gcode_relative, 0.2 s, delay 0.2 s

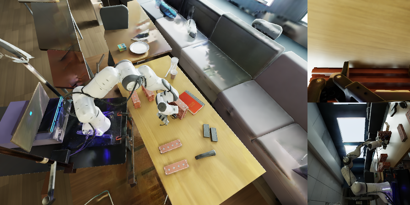R 630 117 6, 39 27 -88, -57 82 0, 89. Camera 379 -481 1173, 6 53 -84, 100 -10 1

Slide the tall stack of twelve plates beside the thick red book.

G91 G1 X4.5 Y3.1 Z0.0
